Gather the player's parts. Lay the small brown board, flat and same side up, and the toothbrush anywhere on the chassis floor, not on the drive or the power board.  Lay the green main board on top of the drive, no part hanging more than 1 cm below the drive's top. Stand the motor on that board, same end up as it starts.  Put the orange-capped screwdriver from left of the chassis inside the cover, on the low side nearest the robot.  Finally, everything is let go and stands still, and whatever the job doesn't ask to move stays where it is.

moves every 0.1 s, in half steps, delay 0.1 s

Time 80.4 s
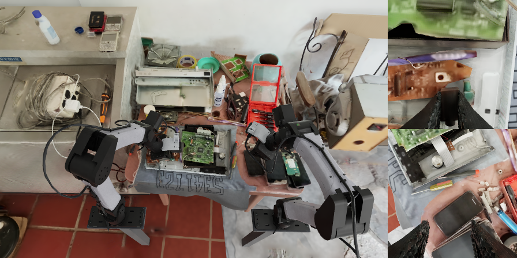C558 R555703355465591522553500585049 L471734363545589501500501400019

L495492490492498503500
L495492490492498503500
L498490496
L503486508
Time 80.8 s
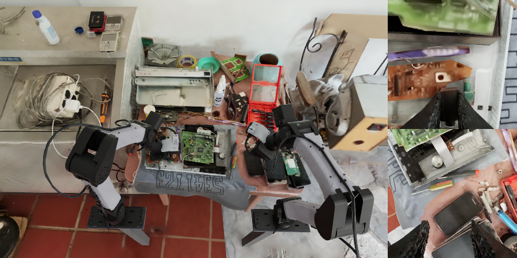C558 R555703355465591522553500585049 L470734361543590497500496400019

L505490510
L503492508
L503496506
L503496506
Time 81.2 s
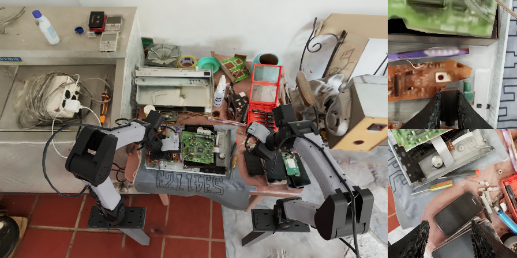C558 R555703355465591522553500585049 L470734361543590497501496400019

L503496506
L503496506
L503496506
L503496506
L503496506
L503496506
L502496504
L502496504
L500496503
L501496501
L501496501
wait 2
L501500501
L501504501
L501508501
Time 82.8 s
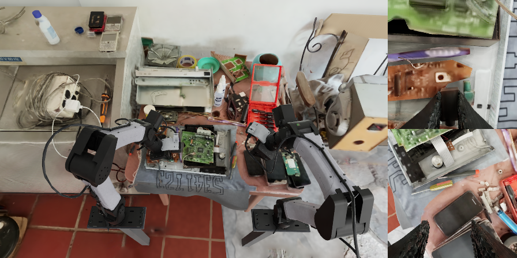C558 R555703355465591522553500585049 L470733361543590497501496400019

L500510500
L500514497
L500516494
L498518493
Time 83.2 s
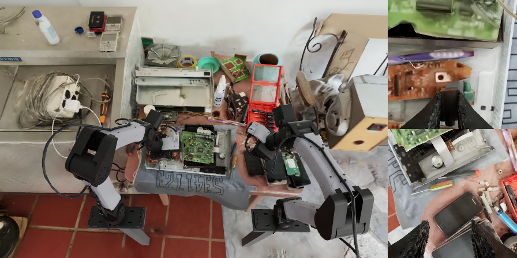C558 R555703355465591522553500585049 L471733362544590499501498400019

L497520492
L497522489493502502500
L495524487493502502500
L494524486493502502500
